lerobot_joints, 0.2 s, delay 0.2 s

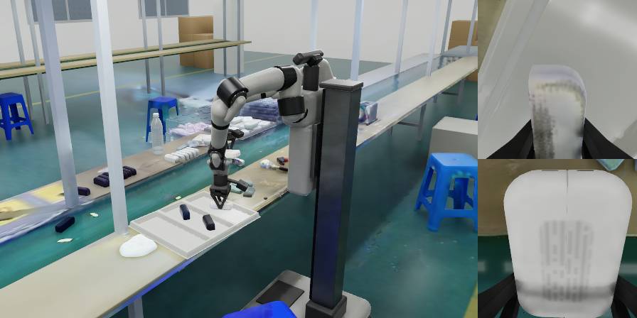R joints -65 24 -69 -79 -20 -45 -79, 410 -15 126, -17 0 -99, 0 100 0, 59. L joints -79 70 -118 -110 -46 -13 -33, 215 270 26, 0 0 -100, -40 92 0, 29. Camera -785 1532 807, 55 -76 -34, -81 -59 0
{"right_j1.pos": -64.9, "right_j2.pos": 23.8, "right_j3.pos": -68.9, "right_j4.pos": -78.7, "right_j5.pos": -20.4, "right_j6.pos": -45.0, "right_j7.pos": -79.2, "right_grip.pos": 66, "left_j1.pos": -78.6, "left_j2.pos": 70.1, "left_j3.pos": -118.1, "left_j4.pos": -109.8, "left_j5.pos": -45.8, "left_j6.pos": -13.4, "left_j7.pos": -33.0, "left_grip.pos": 33}

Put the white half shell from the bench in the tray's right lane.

{"right_j1.pos": -64.9, "right_j2.pos": 23.8, "right_j3.pos": -68.9, "right_j4.pos": -78.7, "right_j5.pos": -20.4, "right_j6.pos": -45.0, "right_j7.pos": -79.2, "right_grip.pos": 21, "left_j1.pos": -78.6, "left_j2.pos": 70.1, "left_j3.pos": -118.1, "left_j4.pos": -109.8, "left_j5.pos": -46.1, "left_j6.pos": -13.0, "left_j7.pos": -33.0, "left_grip.pos": 54}
